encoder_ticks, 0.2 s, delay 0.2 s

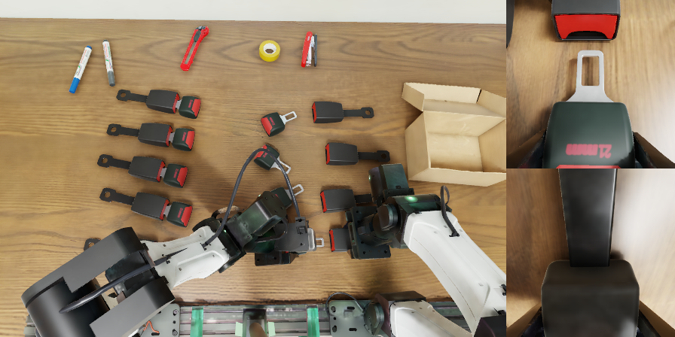R joints 4 74 31 -47 -10 90, 161 -212 22, -3 17 -98, -100 -5 2, 49. L joints -56 99 35 13 24 26, 155 -85 18, 0 -69 -72, -100 -1 1, 51. Camera 60 28 788, 33 -4 -94, -2 -100 3
2092,2895,2400,1509,1935,3067,49,1416,3174,2444,2200,2321,2344,51

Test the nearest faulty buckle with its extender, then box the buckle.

2004,2867,2593,1297,1947,2993,6,1510,3175,2479,2042,2472,2604,9
